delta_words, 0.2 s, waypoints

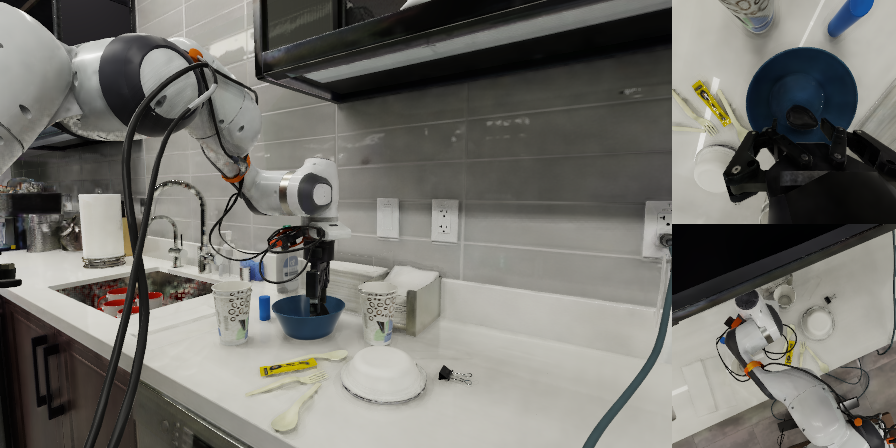R -43 281 839, -1 100 -2, 17 2 99, 78. Camera 345, 0 10 100, 100 1 0

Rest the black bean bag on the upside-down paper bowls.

R right 2 down 18 away 3 tipright 1 open 1
